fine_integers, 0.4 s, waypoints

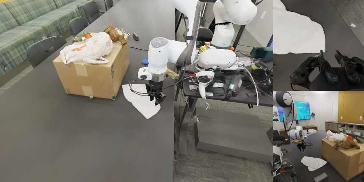R 351 433 124, -2 0 -100, -75 66 2, 36. Camera 317 1009 718, 17 -72 -67, -97 -22 -1
35113,43263,12398,12860,-28486,-192,3572

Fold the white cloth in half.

36064,44338,8269,13609,-28274,-1,3509
